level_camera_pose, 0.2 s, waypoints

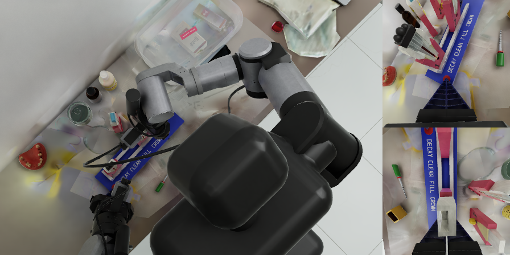R -125 1392 263, -16 97 -18, -75 0 67, 5. L -225 1411 89, -3 74 68, 91 30 -29, 0. Camera 1439, 0 98 19, 100 0 0
R469848316484597482425500567005 L444853272497574568591530471000

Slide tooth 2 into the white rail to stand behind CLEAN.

R464848311484597482425500566004
